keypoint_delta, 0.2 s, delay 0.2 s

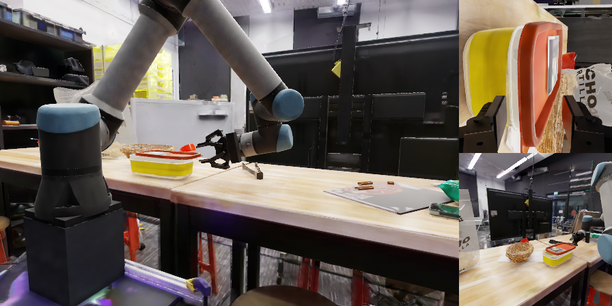R -89 117 930, -90 22 38, -20 -98 8, 40. Camera 211, 0 12 99, 100 -1 0

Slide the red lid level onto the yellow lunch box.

R474488511501501499500501500
